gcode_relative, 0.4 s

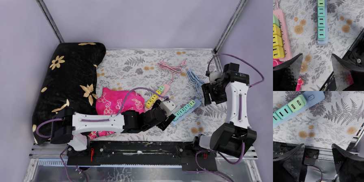R 211 -368 174, 25 6 -97, 18 -98 -1, 59. L 134 -122 182, 53 -69 -49, -79 -61 0, 61. Camera -181 3 952, 51 2 -86, 1 -100 -2

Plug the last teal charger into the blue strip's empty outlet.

M2
